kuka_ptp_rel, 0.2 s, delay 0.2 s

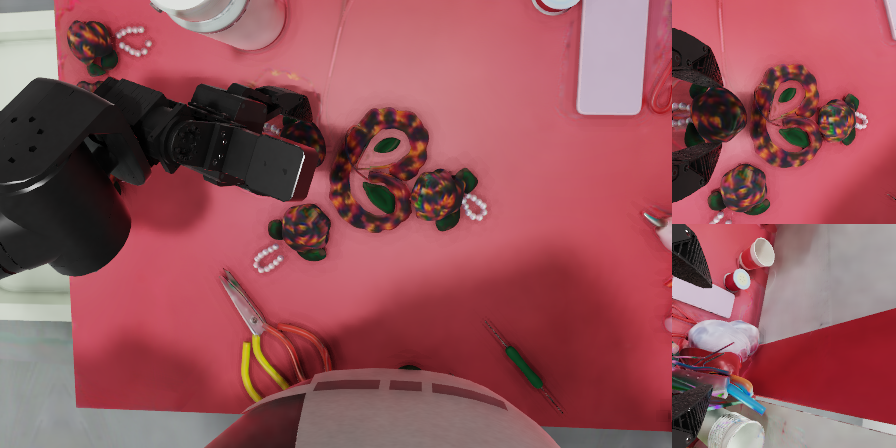R joints 58 -8 -49 -159 -30 44 32, 264 -351 255, 79 18 -59, 23 -97 0, 92. L joints -36 60 -76 -128 -4 40 -52, 246 114 53, -12 -37 -92, -95 32 0, 54. Camera 282 -24 870, -15 12 -98, -1 -99 -12

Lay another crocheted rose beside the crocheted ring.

L: PTP_REL {A1 0.06, A2 -0.42, A3 -0.35, A4 0.93, A5 -0.10, A6 -0.53, A7 0.37}
L: GRIP(31.4)
